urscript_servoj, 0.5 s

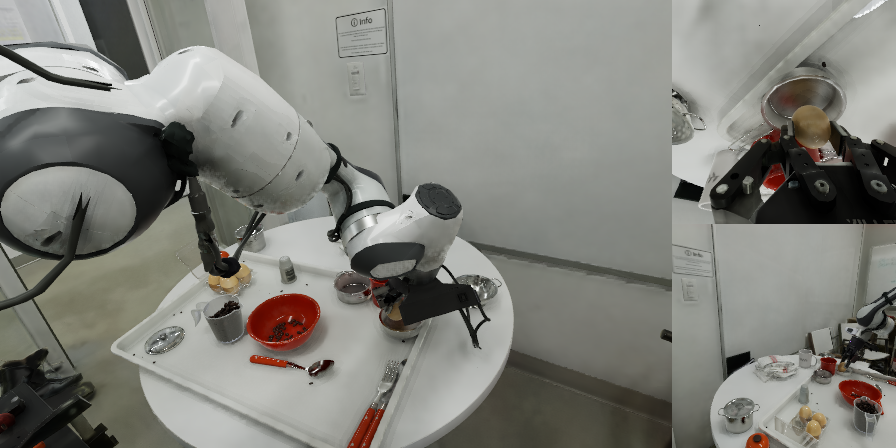R joints -40 65 20 -78 15 144 -92, 702 -233 62, 28 36 -89, -76 65 2, 40. Camera 133 -521 583, 72 53 -44, 54 -83 -13
servoj([-0.6993, 1.1315, 0.3563, -1.3664, 0.2562, 2.5135, -1.6082])
rq_move(136)

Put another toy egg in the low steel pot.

servoj([-0.6774, 1.1405, 0.3351, -1.3506, 0.2477, 2.5319, -1.6012])
rq_move(91)
